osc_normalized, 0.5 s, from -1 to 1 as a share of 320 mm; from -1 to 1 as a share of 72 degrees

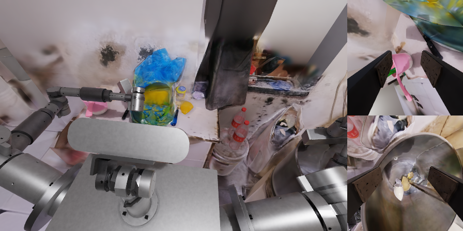R 378 -676 370, 32 -37 -87, -6 -93 37, 78. L 552 314 395, 54 57 -62, -42 -46 -79, 47. Camera -116 -74 982, 68 10 -72, 14 -99 0

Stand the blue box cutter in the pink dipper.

[0.000, 0.000, 0.000, 0.000, 0.000, 0.000, -1.00, 0.018, -0.459, -0.245, -0.410, -0.204, 0.019, -0.23]
